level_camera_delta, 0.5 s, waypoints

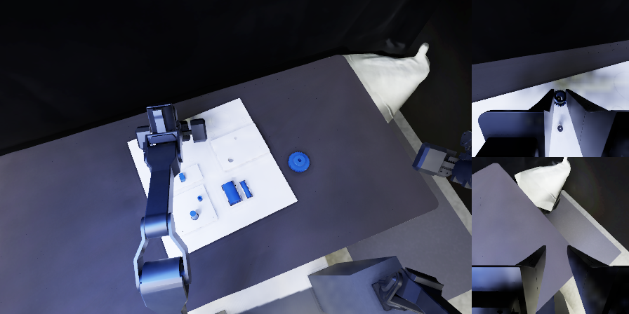R 487 611 240, 19 82 54, 94 0 -34, 28. L -181 745 406, -11 71 70, 99 0 15, 12. Camera 799, 0 92 39, 100 0 0

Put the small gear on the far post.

R500501500500500500499 L500506500501499500495
